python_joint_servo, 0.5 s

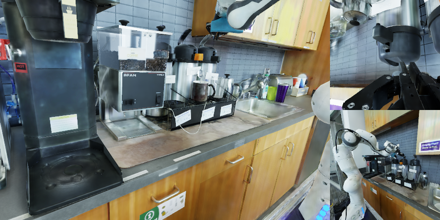R joints -31 -13 14 -120 -43 153 57, 627 -209 441, 62 -55 -56, 66 75 1, 11. Camera -32 623 345, 75 -60 -29, -61 -79 6
arm.servo_j([-0.542, -0.225, 0.253, -2.089, -0.751, 2.674, 0.997])
arm.gripper.move(0.011)

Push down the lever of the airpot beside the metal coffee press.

arm.servo_j([-0.527, 0.057, 0.199, -1.635, -0.535, 2.551, 0.645])
arm.gripper.move(0.000)
